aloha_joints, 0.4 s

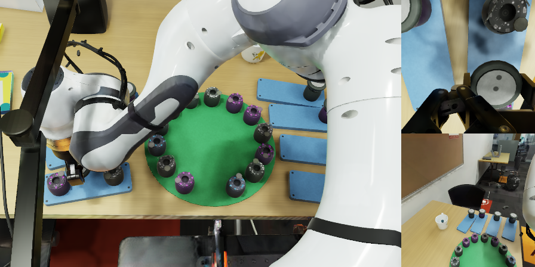R joints -5 68 48 -110 -81 137 -9, 387 416 79, 2 3 -100, -98 -18 -2, 61. Camera -12 202 877, 53 -10 -84, -5 -100 9
[-0.086, 1.189, 0.840, -1.920, -1.406, 2.399, -0.150, 0.70]

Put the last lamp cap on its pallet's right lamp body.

[-0.112, 1.154, 0.861, -1.965, -1.373, 2.358, -0.169, 0.25]
